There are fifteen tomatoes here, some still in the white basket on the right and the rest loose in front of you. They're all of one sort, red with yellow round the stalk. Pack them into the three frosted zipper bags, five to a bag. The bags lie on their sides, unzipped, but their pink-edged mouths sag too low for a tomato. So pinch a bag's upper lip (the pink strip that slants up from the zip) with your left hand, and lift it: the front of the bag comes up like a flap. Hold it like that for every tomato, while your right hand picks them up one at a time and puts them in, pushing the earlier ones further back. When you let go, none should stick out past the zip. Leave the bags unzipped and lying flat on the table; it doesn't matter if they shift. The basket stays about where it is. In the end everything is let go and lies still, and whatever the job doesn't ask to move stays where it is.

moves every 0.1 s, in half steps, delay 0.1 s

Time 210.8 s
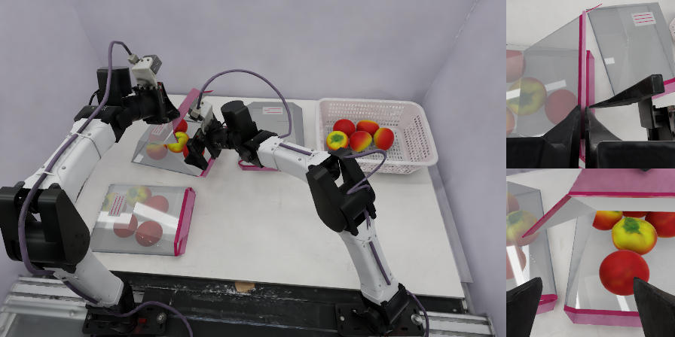C555 R448671388410532529532503595089 L442647401545548575589470466004

R628542532494520464500 L508504483496506498497
R640552528492520463500 L508502485496504496497
R622558530492518467500 L508502485496504496497
R625558534492520469500 L507500487496502496497
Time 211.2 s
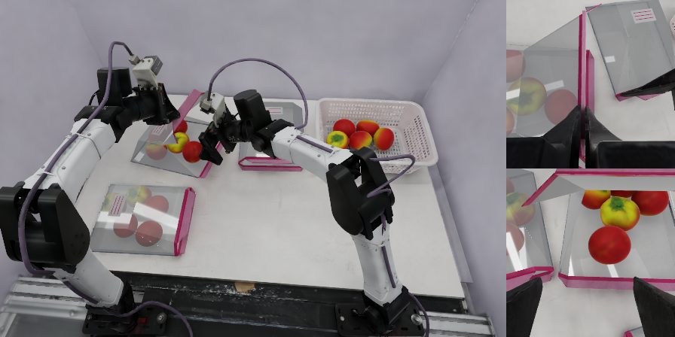C555 R461666387414541531535502594089 L442648401546549574589471464004

R627560536493518471500 L507500487496502496497
R639562535492520469500 L507498491
R623560534493518473500 L507498491
R623556534495518472500 L505496493
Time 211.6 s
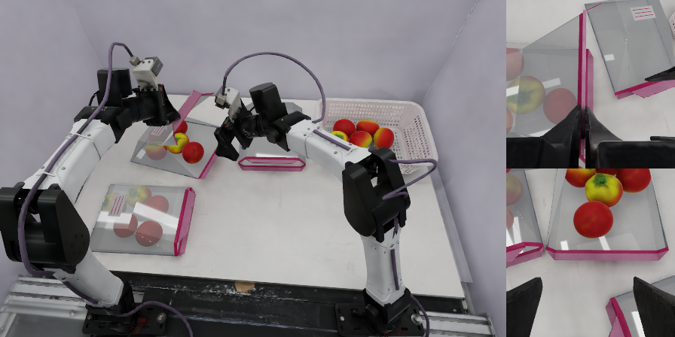C555 R473664389418547533538501592089 L442648400546549574589471464004

R622554532495516472500 L506496495
R634556531495518472500 L506496497
R622556530493518475500 L504494500
R626554530493518475500 L504494500
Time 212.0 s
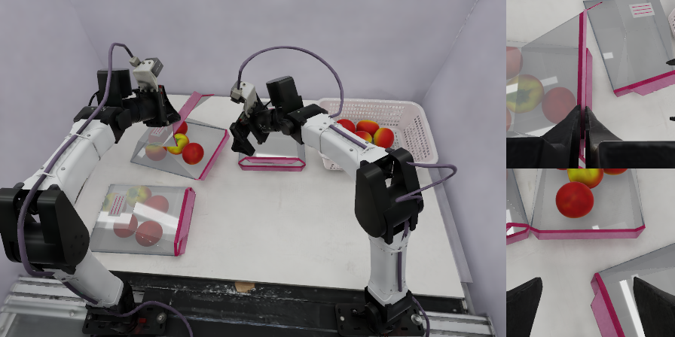C555 R483663391421551535540499591089 L443649399547550573588470464004

R624554528493516473500 L504494500
R634554527493516473500 L502494502
R620550527493516475500 L502496502
R624544526495516474500 L506500501502500502497
